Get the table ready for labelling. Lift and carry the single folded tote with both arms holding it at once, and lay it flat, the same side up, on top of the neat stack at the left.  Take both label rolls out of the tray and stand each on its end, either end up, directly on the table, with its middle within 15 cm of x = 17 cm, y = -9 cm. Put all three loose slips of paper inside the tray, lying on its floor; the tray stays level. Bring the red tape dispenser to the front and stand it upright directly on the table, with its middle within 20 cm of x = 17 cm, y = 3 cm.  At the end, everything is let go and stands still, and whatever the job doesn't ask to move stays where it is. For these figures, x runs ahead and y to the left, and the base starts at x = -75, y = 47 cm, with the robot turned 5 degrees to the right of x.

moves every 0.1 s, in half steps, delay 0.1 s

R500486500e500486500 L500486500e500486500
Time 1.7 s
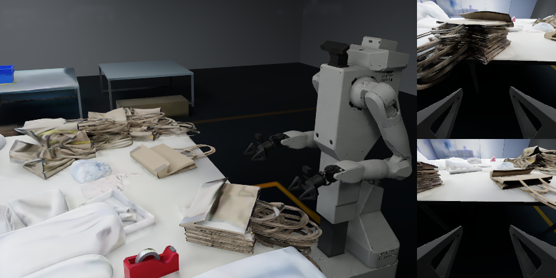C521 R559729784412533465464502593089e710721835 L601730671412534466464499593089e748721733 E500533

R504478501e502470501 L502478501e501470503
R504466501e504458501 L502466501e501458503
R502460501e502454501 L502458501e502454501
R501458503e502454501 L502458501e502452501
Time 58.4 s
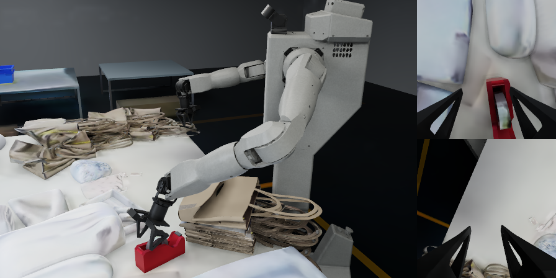C521 R472685798512599489432500426056e572617817 L446715552464590474442501581090e551615526 E500552

L521504580516482482500
L516510571514484484500
L506524540507492493500
L502540514e500534520
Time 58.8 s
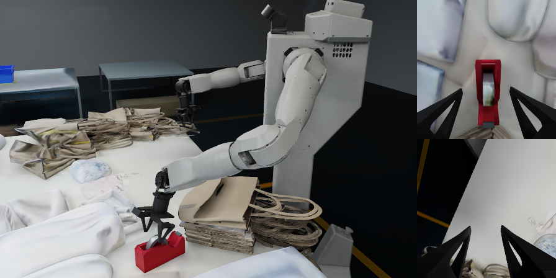C521 R472685798512599489433500426056e572617817 L449717566476595480434500575090e548619529 E500552

L500548498e504538520
L512562499
L515562506
L509554509
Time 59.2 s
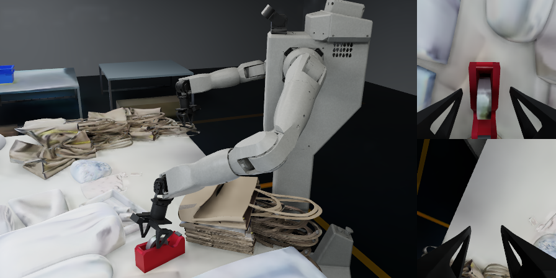C521 R472685798512599489433500426056e572617817 L448727565475595479434499575090e548625532 E500552

L501534506
L498520502e505522513
L498506502502498500460e507516509
L504506502502498498460
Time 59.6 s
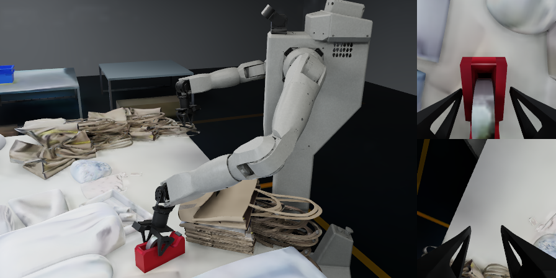C521 R472685798512599489433500426056e572617817 L447731565474594480433498575076e548629535 E500552

L514510500500500496460
L501502510502500500460
L501502510502500500460
L501502510504502500460
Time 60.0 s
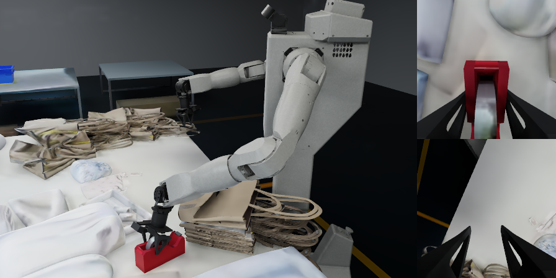C521 R472685798512599489433500426056e572617817 L448731564476595478433500574062e548630535 E500552

L501502510
L501500510
L503500508
L503500508
